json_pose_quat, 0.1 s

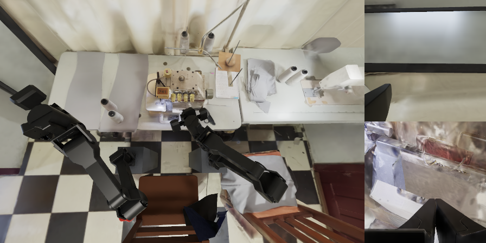R 240 -57 103, 78 34 -52, 40 -92 1, 0. L 187 443 351, 54 83 -11, 21 -1 98, 71. Camera -3 -11 812, 26 -5 -96, 0 -100 5
{"right": {"position": [0.240, -0.057, 0.103], "rotation": [0.097, -0.854, -0.178, -0.480], "gripper": 0.000}, "left": {"position": [0.187, 0.443, 0.351], "rotation": [0.132, 0.276, 0.691, 0.655], "gripper": 0.071}}

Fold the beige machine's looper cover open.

{"right": {"position": [0.233, -0.057, 0.098], "rotation": [0.097, -0.866, -0.187, -0.453]}, "left": {"position": [0.187, 0.443, 0.350]}}
